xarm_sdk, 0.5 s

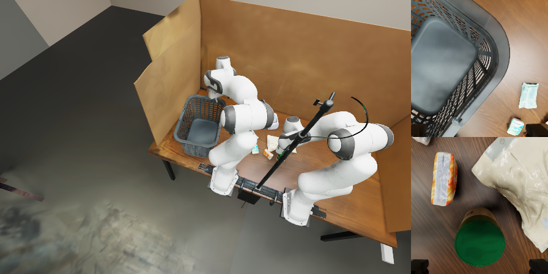R 296 -87 150, -9 -19 -98, 91 -42 0, 78. L 372 421 378, -13 -13 -98, 70 -71 0, 77. Camera -515 193 1300, 50 20 -84, 37 -93 0
right.set_servo_cartesian([295.9, -87.4, 150.0, 179.8, 12.1, 64.9])
right.set_gripper_position(847)
left.set_servo_cartesian([371.7, 421.1, 378.5, -180.0, 10.9, 44.7])
left.set_gripper_position(834)

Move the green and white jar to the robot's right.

right.set_servo_cartesian([294.6, -88.3, 149.7, 179.8, 12.3, 64.8])
left.set_servo_cartesian([370.0, 419.5, 378.9, -179.9, 10.6, 44.7])
left.set_gripper_position(850)
